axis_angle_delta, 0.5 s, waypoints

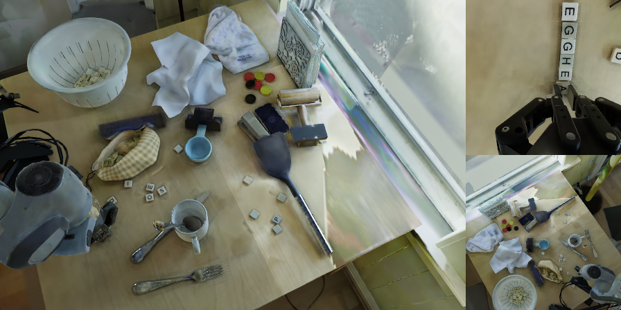R 368 142 13, -1 0 -100, 100 2 -1, 17. Camera 393 -240 897, 35 29 -89, 65 -76 1

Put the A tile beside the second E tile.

position: 0.0 0.2 0.2; rotation: 0.20 -0.85 -0.48 1.4; gripper: 0.6
